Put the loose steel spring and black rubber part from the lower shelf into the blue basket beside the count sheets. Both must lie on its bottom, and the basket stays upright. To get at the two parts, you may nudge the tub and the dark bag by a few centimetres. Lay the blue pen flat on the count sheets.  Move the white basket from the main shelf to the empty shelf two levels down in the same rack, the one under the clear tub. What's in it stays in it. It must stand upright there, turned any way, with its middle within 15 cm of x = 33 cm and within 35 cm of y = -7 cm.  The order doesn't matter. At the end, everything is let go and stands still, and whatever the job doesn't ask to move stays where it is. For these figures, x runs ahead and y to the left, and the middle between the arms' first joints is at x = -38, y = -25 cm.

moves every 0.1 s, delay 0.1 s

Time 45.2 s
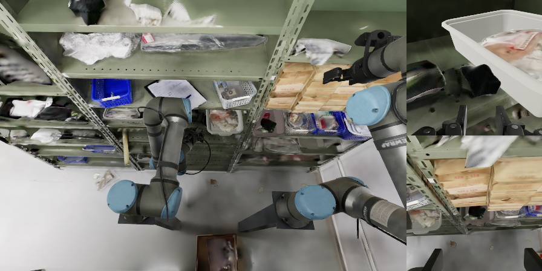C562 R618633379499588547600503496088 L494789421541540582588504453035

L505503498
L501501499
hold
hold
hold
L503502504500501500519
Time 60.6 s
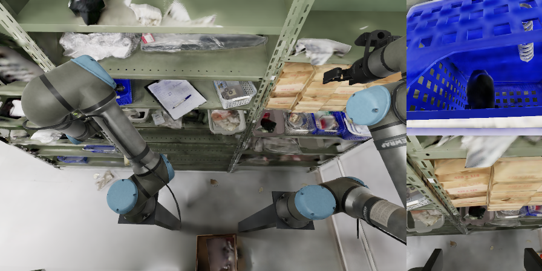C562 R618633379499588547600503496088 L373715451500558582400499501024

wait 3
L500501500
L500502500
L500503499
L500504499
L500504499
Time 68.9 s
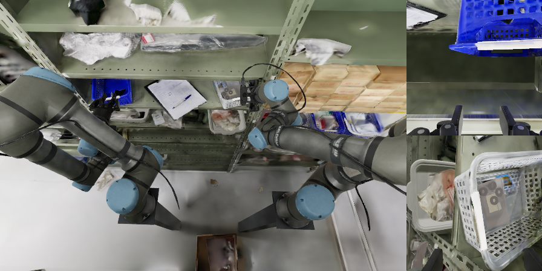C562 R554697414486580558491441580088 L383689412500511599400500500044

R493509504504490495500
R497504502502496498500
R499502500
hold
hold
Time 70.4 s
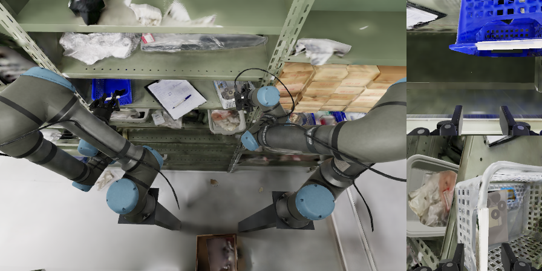C562 R549706420484578560479438576044 L383689412500511599400500500044

R498506506
R498505506
R498505505
R498505505
R498505505
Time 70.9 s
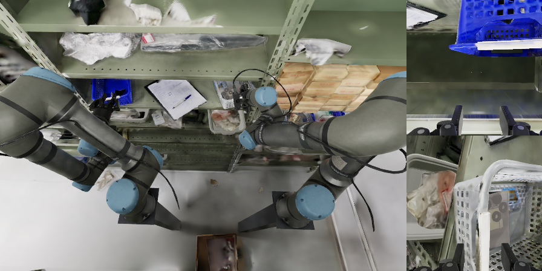C562 R548709422484578560479438576044 L383689412500511599400500500044

R499503504
R499503503
R500503503
R499503504
R499503504
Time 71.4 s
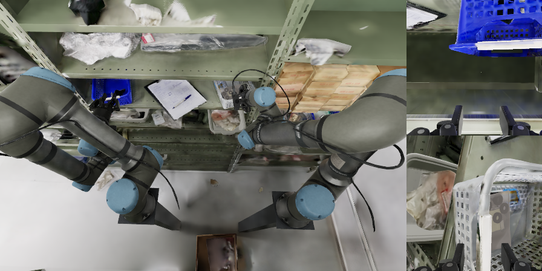C562 R548711424484578560479438576044 L383689412500511599400500500044

R499502503
R499503503
R499502503
R499502503
R500501502
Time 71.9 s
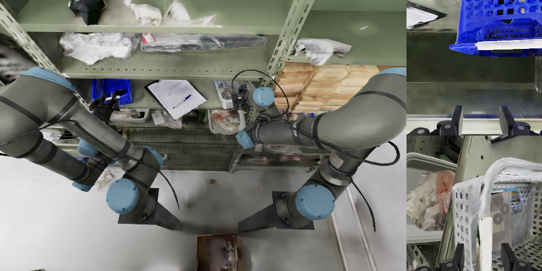C562 R547713425484578560479438576044 L383689412500511599400500500044

R500501502
R500501502
R499502503
R499502503
R499502503
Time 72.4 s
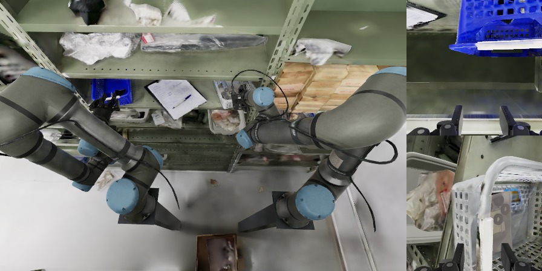C562 R547714426484578560479438576044 L383689412500511599400500500044

R500501502
R500501502
R500501502
R499501502
hold
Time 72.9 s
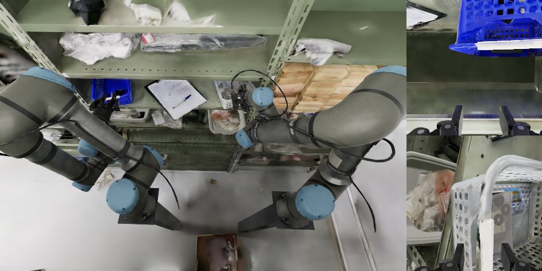C562 R547714426484578560479438576044 L383689412500511599400500500044

hold
hold
hold
R500500501500500500460
R500500501500500500460
R500500500500500500460
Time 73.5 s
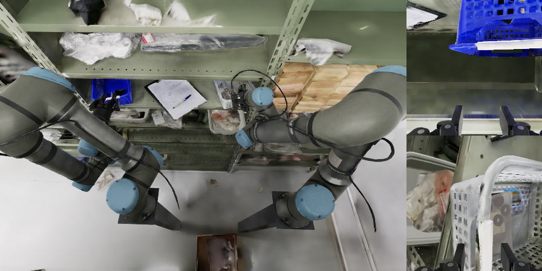C562 R547714426484578560479438576036 L383689412500511599400500500044

R500500500500500500473
R501500500500500500485
R501500500500500500488
R500500500500500500488
R500500500500500500488
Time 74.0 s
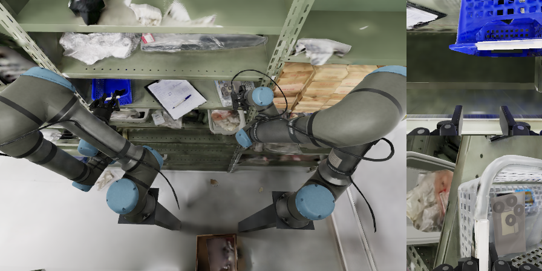C562 R547714427484578560479438576012 L383689412500511599400500500044

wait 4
R497497497
R494495495
R491493493
R492493493
R492492493
R492492493
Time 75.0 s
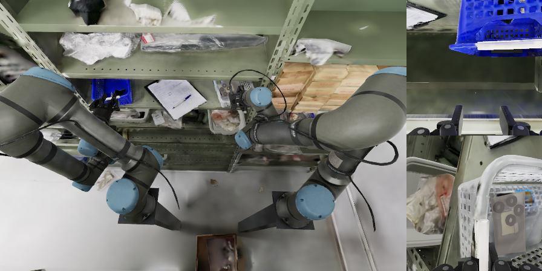C562 R544712424483578560479438576012 L383689412500511599400500500044

R491492494
R491493494
R495495496
R498497498
hold
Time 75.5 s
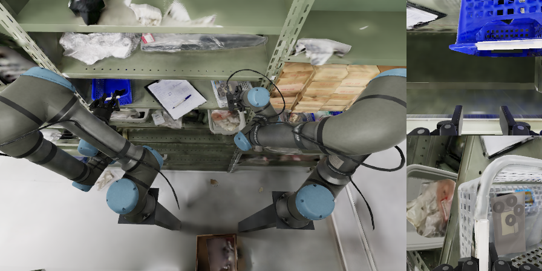C562 R541710422483578560479438576012 L383689412500511599400500500044

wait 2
R492500493500496500490
R472501473497485499490
R446501443494469500490
R429499413492455500490
R425496392493447502490
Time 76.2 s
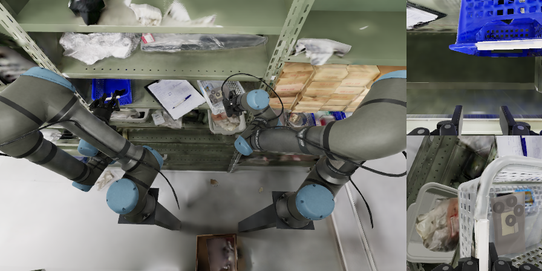C562 R530710409471581551461441571012 L383689412500511599400500500044

R432492382494445503490
R447490385495448505490
R464490402497457505490
R480493434498472504490
R492496470499488502490
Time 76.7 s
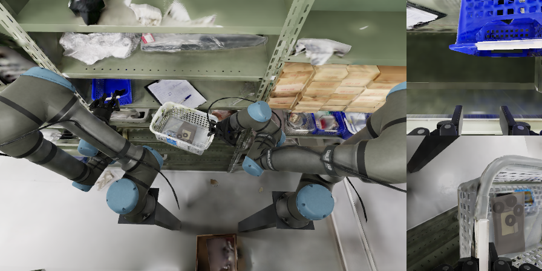C562 R506706360442581509424442529012 L383689412500511599400500500044

R498499492500497500490
hold
hold
hold
R499502501
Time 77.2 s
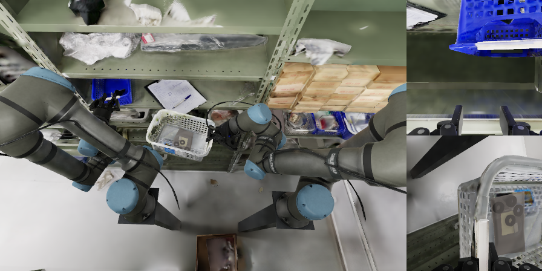C562 R505706355441581505422442524012 L383689412500511599400500500044

R495509502
R490520505499499500490
R485531507499498499490
R482541508
R482551508500498498490
R482561506500498498490
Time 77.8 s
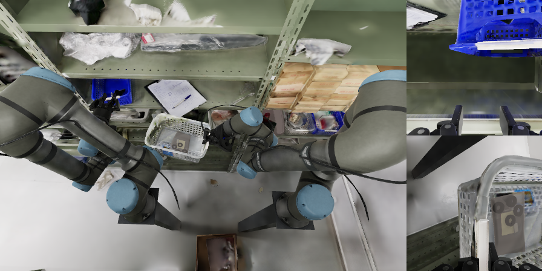C562 R500718358442581503421443523012 L383689412500511599400500500044

R485568505499497498490
R489574502499497498490
R495577499499497498490
R501579496499497497490
R506578493499497498490
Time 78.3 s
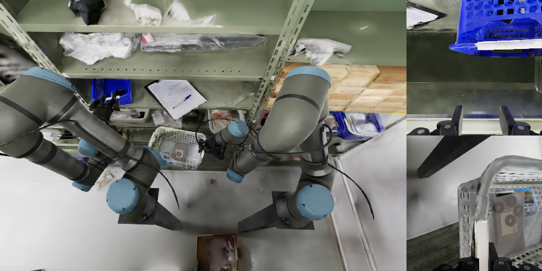C562 R495750359445583500418446521012 L383689412500511599400500500044

R510574490499497498490
R514567489500497498490
R516558488
R515548489499498499490
R513536491
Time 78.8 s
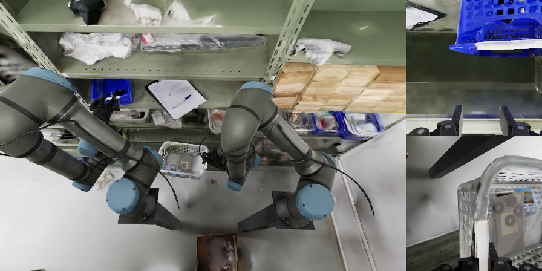C562 R500780354448585497416449518012 L383689412500511599400500500044

R508522494
R504510497
R501503499
hold
hold
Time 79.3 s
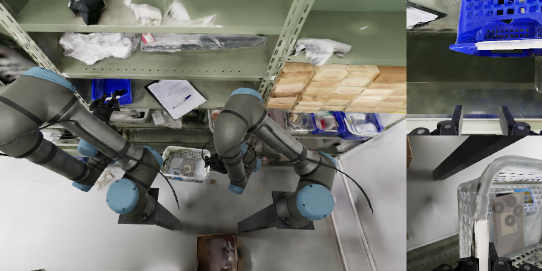C562 R503788352448585496416449518012 L383689412500511599400500500044

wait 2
R498503503500501499490
R494510510500504498490
R489520521499510496490
R484531531499516495490
R479538541499521493490
R476544548499525493490
R474546554499529493490
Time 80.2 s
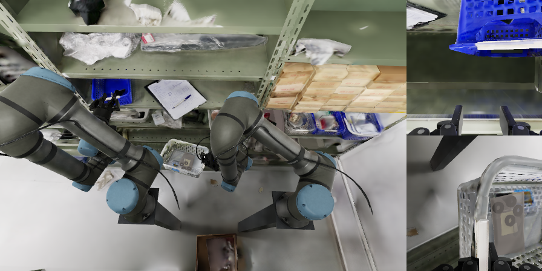C562 R496800365454589505418456536012 L383689412500511599400500500044

R474547558500531493490
R474545561502532494490
R474542561503533495490
R476539559504533496490
R478533556505532497490
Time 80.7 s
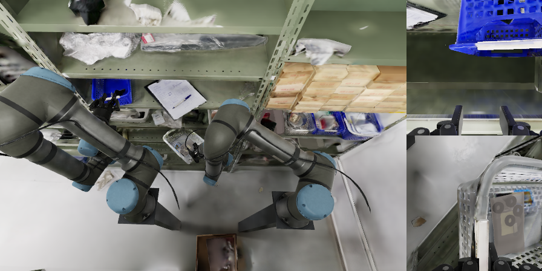C562 R484820391471592526441461571012 L383689412500511599400500500044

R481528551506529498490
R484522546506527499490
R486517540506523500490
R489512533506519501490
R492508524505514501490
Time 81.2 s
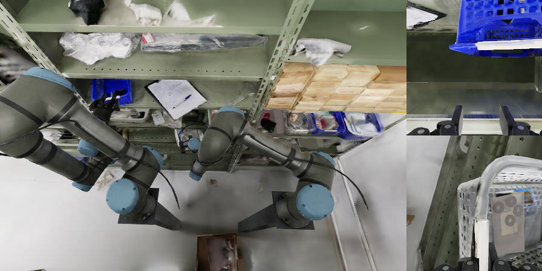C562 R475831412487589544475454585012 L383689412500511599400500500044

R496505514503509500490
R498502506501504500490
hold
hold
hold
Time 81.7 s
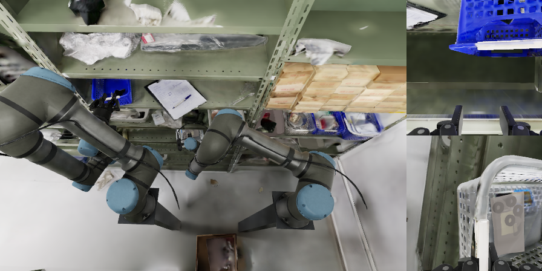C562 R473832417492587548484451586012 L383689412500511599400500500044

hold
R500503502
R500505503
R500506504
R500506504
R500505504
R500505503
R501505502
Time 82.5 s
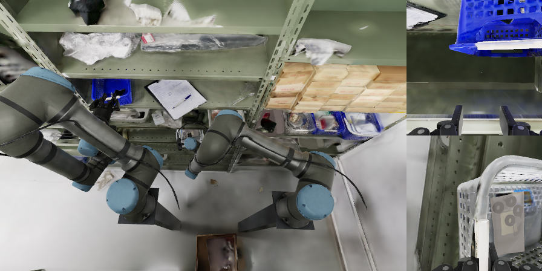C562 R473835419491587548485451586012 L383689412500511599400500500044

R501505502
R501504502
R500503501
R500503501
R500503501
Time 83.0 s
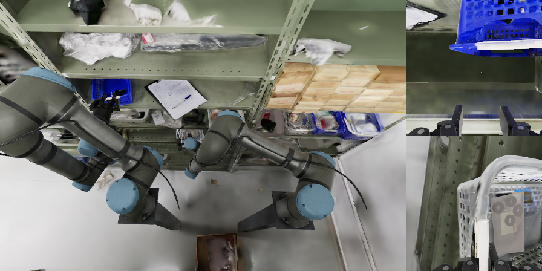C562 R473836419491587548485451586012 L383689412500511599400500500044

R501503501
R501503501
R501503501
R501503501
R501504500
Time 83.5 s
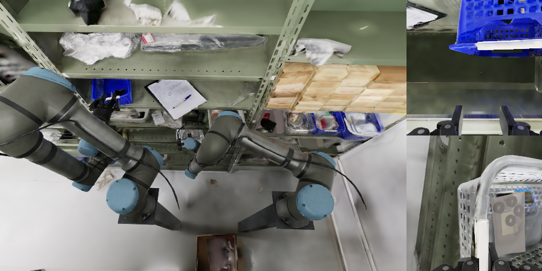C562 R473837420491587548485451586012 L383689412500511599400500500044

R501504500
R501504500
R501503500
R501503501
R501503501
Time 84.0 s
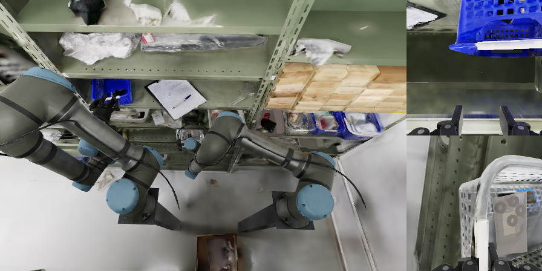C562 R473839420491587548485451586012 L383689412500511599400500500044

R501502500
R501502499
R502502499
R502502499
R502501499
R502502499
R502502499
R501501499
R501501499
R501502499
R502502500
R501501500
R502501499
R502501499500500499538
R502501499500500499538
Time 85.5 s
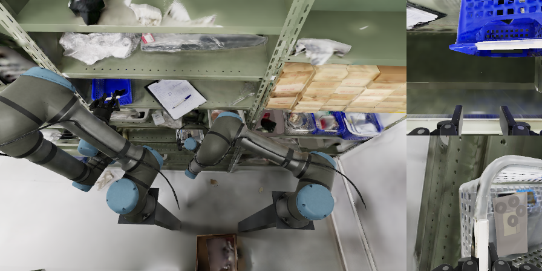C562 R472839420491587548485451586012 L383689412500511599400500500044

R502501499500500499538
R501501499500500500527
R500501499500500500515
hold
hold
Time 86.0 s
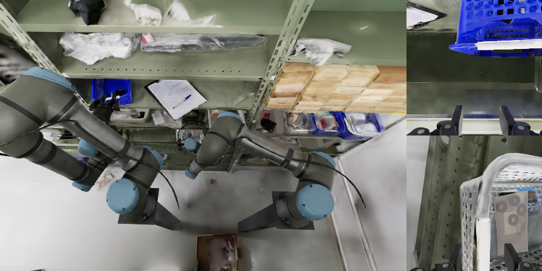C562 R473839420492587548484451586051 L383689412500511599400500500044

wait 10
R500490494
R502467479
R505446465
R504446467
R502470483
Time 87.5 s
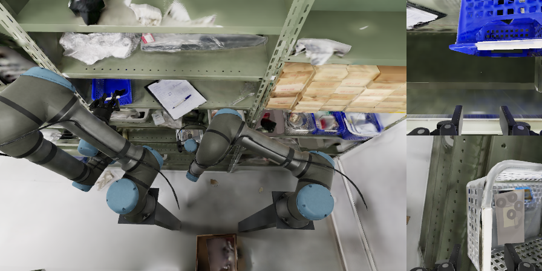C562 R475828412492587548484451586051 L383689412500511599400500500044

R500490496
R499498501
R499498501
hold
hold
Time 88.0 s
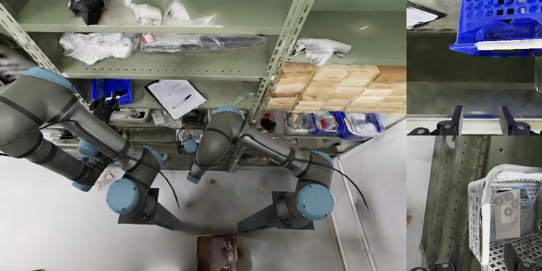C562 R475823409492587548484451586051 L383689412500511599400500500044

hold
hold
hold
hold
hold
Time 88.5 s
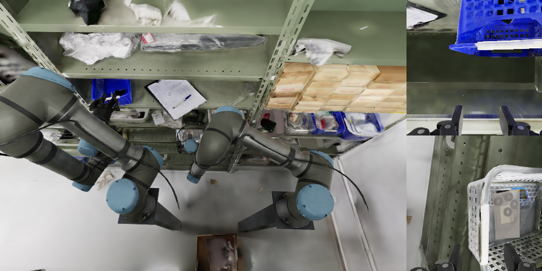C562 R475823409492587548484451586051 L383689412500511599400500500044

hold
hold
hold
hold
hold
